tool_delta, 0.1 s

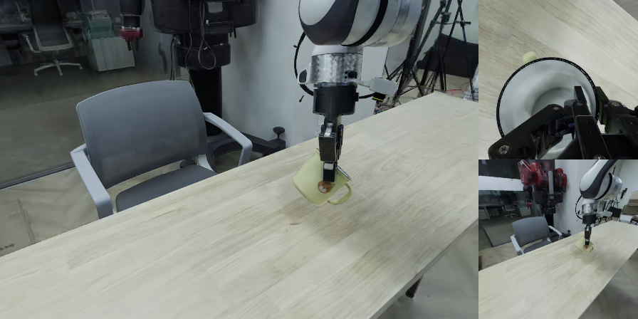R 172 321 494, 0 95 -32, -42 -29 -86, 12. Camera 473, -1 50 86, 100 1 0

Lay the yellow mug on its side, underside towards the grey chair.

R470505495479486515488
